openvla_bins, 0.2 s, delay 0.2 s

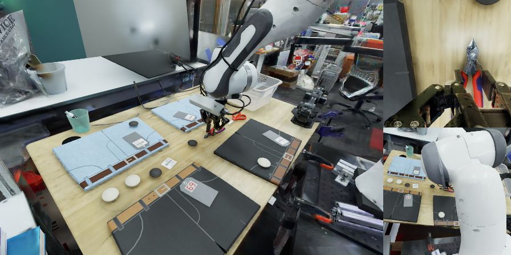R 86 17 805, -8 83 56, -73 -43 53, 30. Camera 481, 7 -83 -56

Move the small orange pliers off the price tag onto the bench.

128 128 128 128 128 128 17
